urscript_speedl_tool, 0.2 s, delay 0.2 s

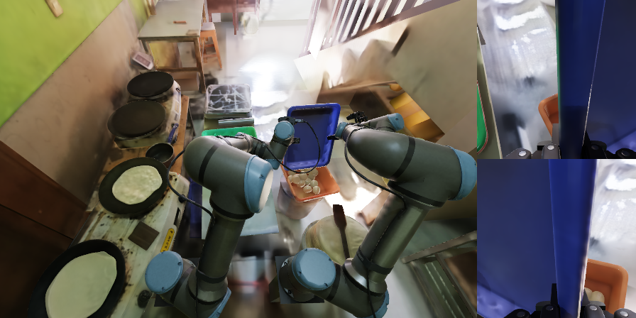R 498 811 782, -52 73 44, 80 25 54, 17. L 252 801 744, 27 78 56, 95 -14 -27, 18. Camera 1053, 0 79 62, 100 1 0

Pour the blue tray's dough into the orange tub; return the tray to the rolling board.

speedl(in_tool([-0.022, -0.052, 0.018, 0.04, -0.24, 0.11]), a=5) # right
rq_move(255) # right
speedl(in_tool([-0.034, -0.036, -0.015, -0.06, -0.23, -0.10]), a=5) # left
rq_move(255) # left
